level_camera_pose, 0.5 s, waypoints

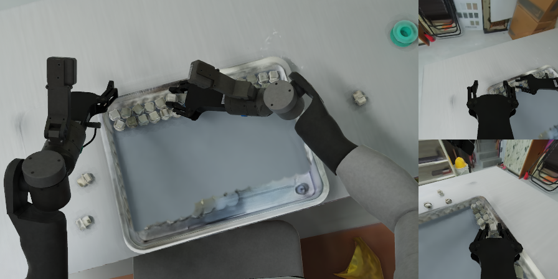R -78 1073 337, -86 47 19, 21 0 98, 25. L -225 933 319, 7 60 80, 100 1 -9, 72. Camera 1134, 0 98 22, 100 0 0
R481768334414547519521500598025 L444733330507560580600501491072

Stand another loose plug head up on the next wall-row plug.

R484765335415552512514500599029
